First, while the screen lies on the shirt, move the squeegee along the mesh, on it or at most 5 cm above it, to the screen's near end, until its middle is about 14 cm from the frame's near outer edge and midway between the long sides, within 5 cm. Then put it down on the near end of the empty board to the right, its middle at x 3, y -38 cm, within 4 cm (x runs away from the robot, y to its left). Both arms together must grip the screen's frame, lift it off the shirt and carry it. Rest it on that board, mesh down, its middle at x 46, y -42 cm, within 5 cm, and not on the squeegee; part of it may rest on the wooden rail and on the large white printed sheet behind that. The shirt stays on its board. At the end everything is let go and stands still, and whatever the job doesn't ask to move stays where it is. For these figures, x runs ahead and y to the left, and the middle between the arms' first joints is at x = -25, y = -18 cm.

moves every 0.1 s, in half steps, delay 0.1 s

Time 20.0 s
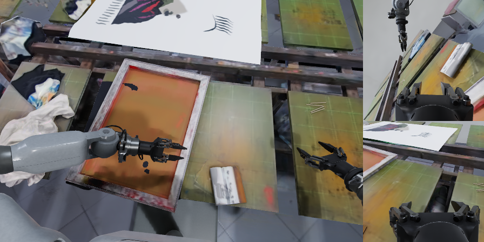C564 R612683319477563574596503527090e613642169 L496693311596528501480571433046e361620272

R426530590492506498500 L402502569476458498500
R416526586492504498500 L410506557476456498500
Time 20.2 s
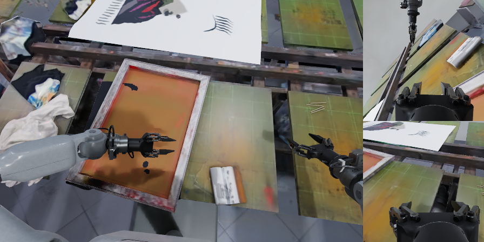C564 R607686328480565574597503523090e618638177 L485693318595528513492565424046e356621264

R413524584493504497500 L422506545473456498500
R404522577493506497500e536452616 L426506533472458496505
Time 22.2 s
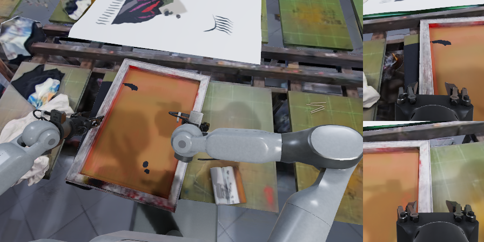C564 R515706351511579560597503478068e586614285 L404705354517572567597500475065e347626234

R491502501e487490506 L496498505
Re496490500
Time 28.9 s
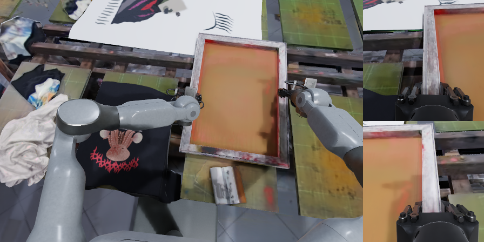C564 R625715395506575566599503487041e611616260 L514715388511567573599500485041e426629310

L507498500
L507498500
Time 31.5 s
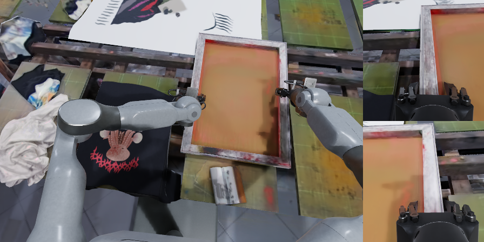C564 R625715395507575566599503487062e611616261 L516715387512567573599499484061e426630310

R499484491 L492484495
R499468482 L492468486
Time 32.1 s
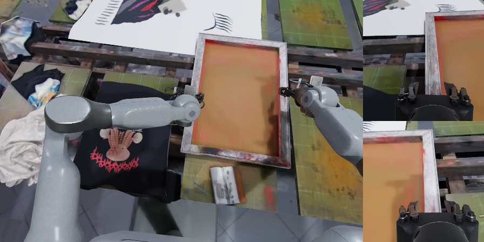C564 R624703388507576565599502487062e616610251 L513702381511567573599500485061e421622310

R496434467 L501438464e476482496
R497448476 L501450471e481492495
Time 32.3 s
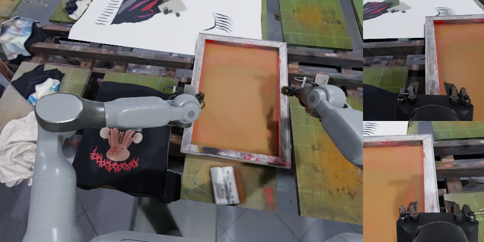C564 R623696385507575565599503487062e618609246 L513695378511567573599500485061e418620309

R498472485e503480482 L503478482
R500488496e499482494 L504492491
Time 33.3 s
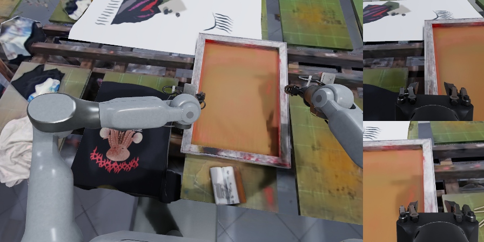C564 R623692383507575566599503487062e618606243 L513693376512567573599500485061e417619309

hold
hold
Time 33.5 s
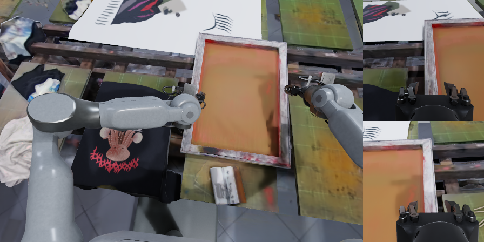C564 R623692383507575566599503487062e618606243 L513693376512567573599500485061e417619309

hold
hold
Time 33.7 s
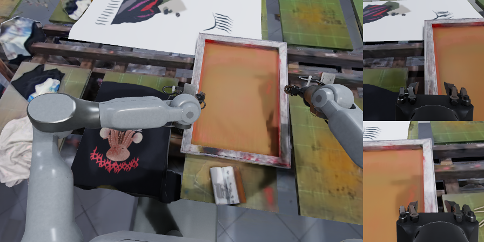C564 R623692383506575566599503487062e618606243 L513693376512567573599500485061e417619309

hold
hold
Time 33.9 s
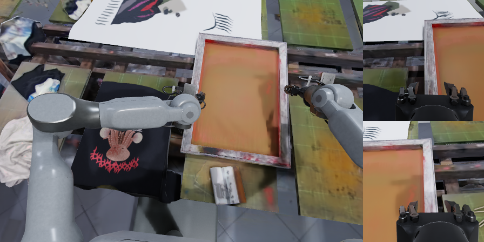C564 R623692383506575566599503487062e618606243 L513693376512567573599500485061e417619309

done
